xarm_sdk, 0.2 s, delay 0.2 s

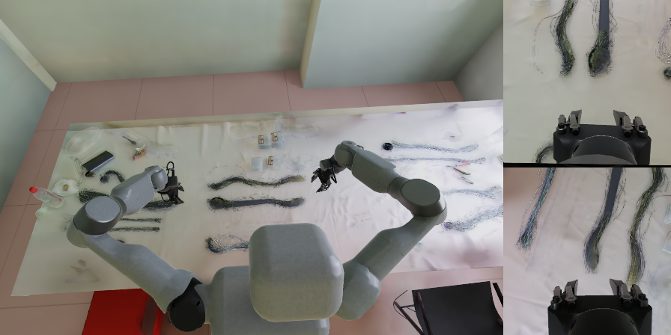R 499 -287 185, -3 24 -97, 96 28 4, 58. L 492 368 176, 14 -17 -98, -99 -4 -13, 60. Camera -29 26 1393, 48 -1 -88, -6 -100 -2
right.set_servo_cartesian([499.0, -286.8, 184.9, 177.9, -14.0, 106.5])
right.set_gripper_position(554)
left.set_servo_cartesian([491.9, 367.7, 175.7, -172.2, -10.1, -88.8])
left.set_gripper_position(570)

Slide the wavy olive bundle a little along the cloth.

finish()
